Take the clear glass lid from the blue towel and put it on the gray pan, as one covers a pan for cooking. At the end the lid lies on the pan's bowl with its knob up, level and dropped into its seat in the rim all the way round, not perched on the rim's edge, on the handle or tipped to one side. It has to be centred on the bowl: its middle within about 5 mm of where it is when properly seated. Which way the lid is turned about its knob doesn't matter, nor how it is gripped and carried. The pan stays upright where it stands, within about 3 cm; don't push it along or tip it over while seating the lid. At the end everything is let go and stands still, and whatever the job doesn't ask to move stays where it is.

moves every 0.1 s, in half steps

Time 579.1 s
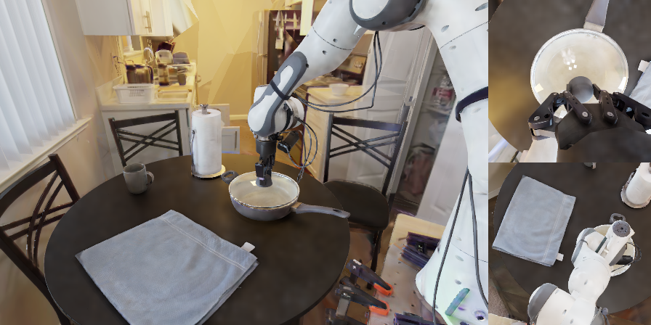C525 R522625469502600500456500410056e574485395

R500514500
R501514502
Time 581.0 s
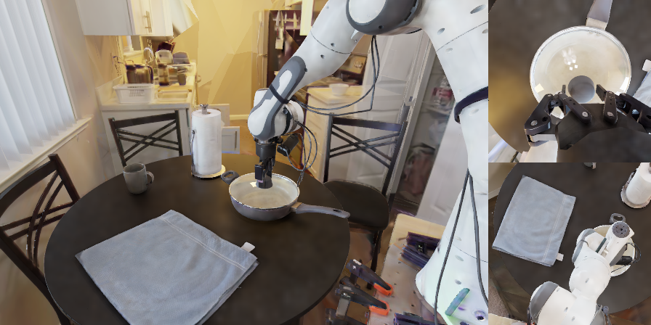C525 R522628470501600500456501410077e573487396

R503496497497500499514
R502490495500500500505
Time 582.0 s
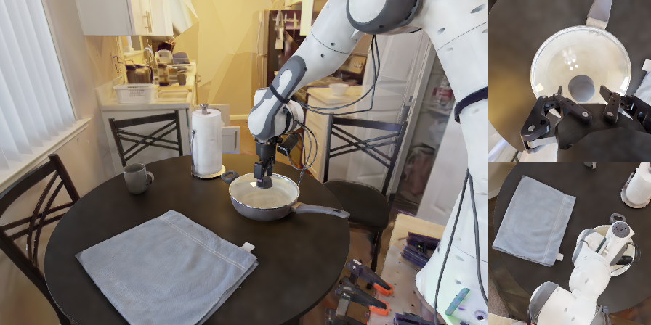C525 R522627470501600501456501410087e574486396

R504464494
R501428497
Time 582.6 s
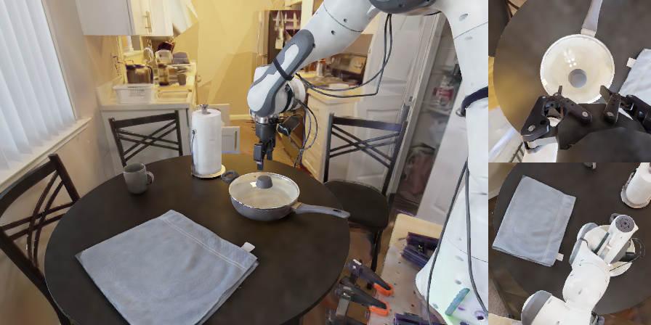C525 R521607470501600500456501410087e579477389

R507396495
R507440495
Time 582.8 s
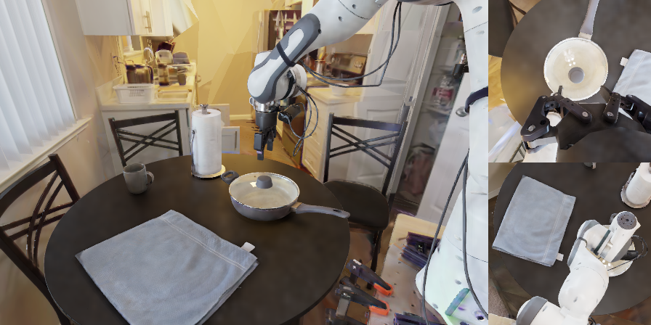C525 R521598470500600500456501410087e582474386

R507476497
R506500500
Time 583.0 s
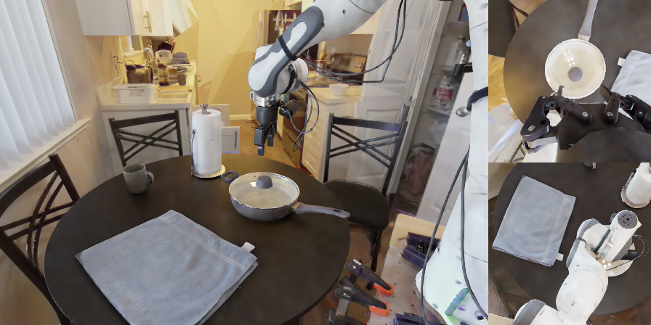C525 R521596469500600500456500410087e583473384

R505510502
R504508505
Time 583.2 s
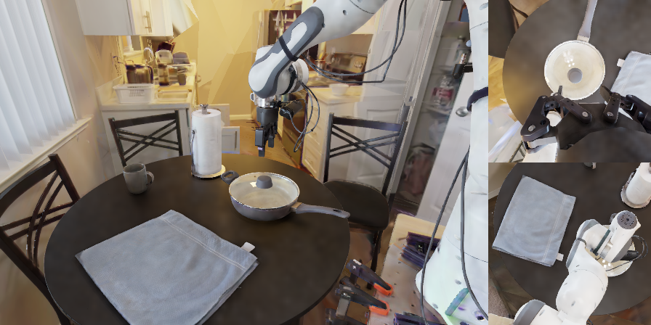C525 R522596468501600500456500410087e583473384

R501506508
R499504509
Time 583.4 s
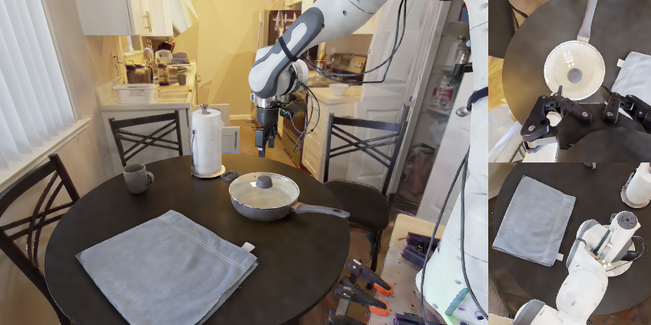C525 R522597468501600500456500410087e583473384

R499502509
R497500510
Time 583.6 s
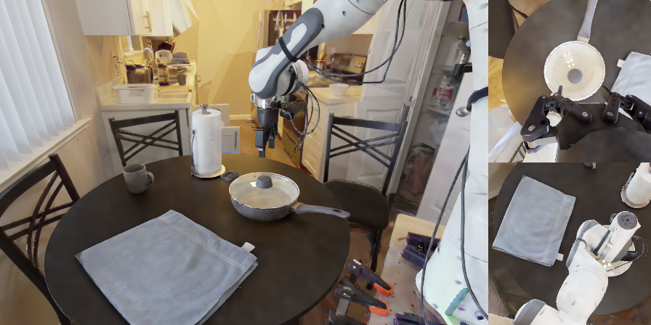C525 R522597468501600500456500410087e583473384

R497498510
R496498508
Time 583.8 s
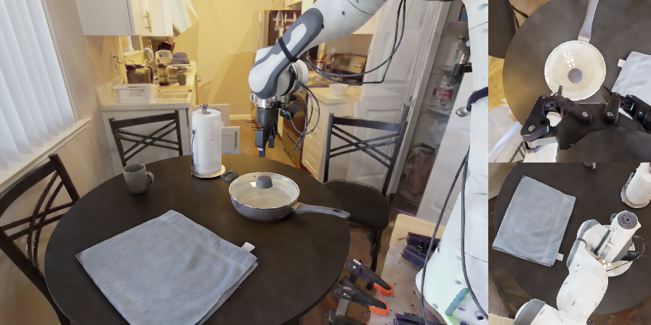C525 R522597469501600500456500410087e582473384

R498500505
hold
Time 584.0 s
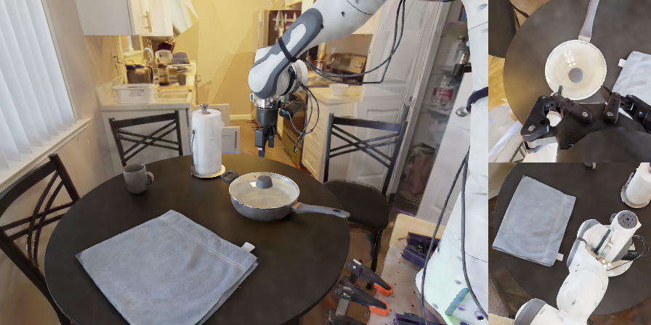C525 R522597469501600500456501410087e582473385

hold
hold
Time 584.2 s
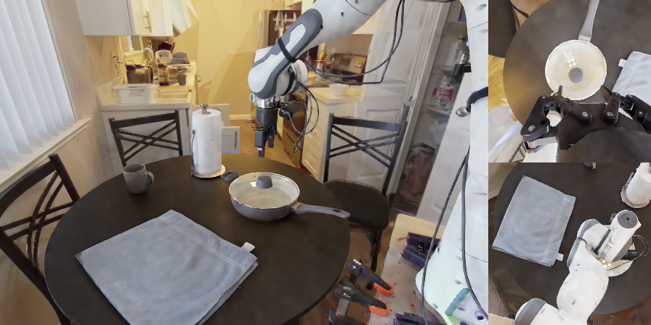C525 R522597470501600500456501410087e582473385

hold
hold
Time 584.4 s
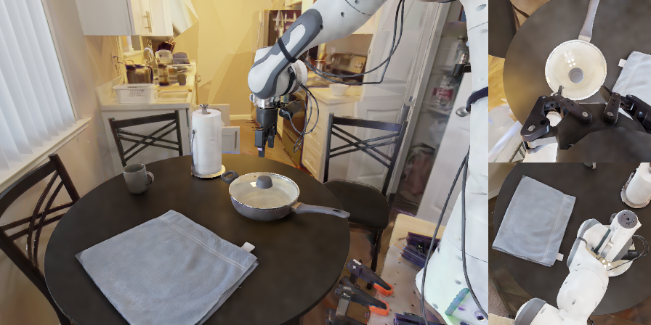C525 R522597470501600500456501410087e582473385

hold
hold
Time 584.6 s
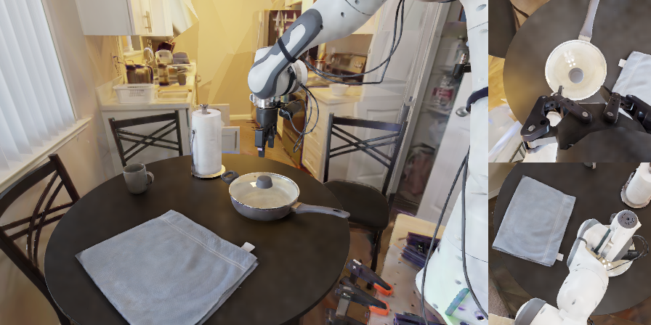C525 R522597470501600500456501410087e582473385

hold
hold
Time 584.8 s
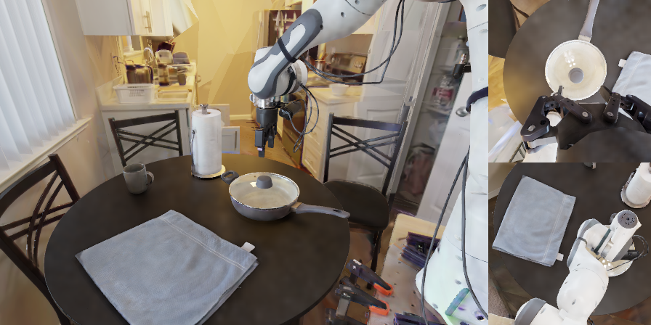C525 R522597470501600500456501410087e582473385

hold
hold
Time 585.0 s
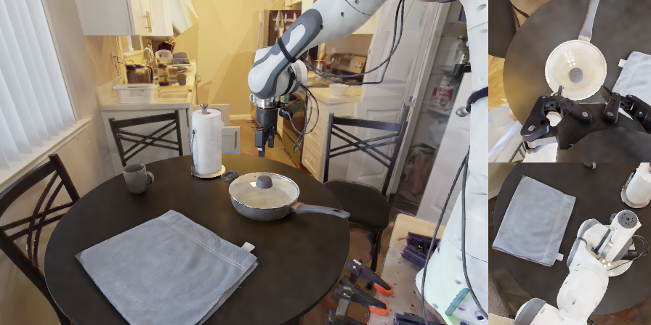C525 R522597470501600500456501410087e582473385

hold
hold
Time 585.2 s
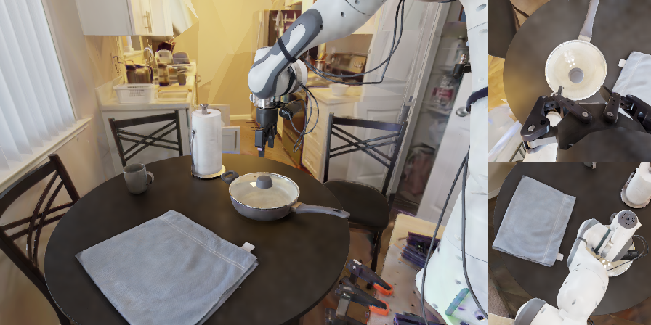C525 R522597470501600500456501410087e582473385

done
